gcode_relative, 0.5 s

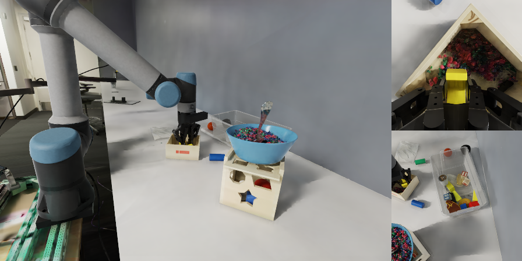R 443 85 32, 6 5 -100, -97 -23 -8, 28. Camera 124 -618 355, 43 85 -32, 90 -44 5

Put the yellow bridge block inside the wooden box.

G91 G1 X0.0 Y0.0 Z0.0 A0.0 B0.0 C0.0 S39.7
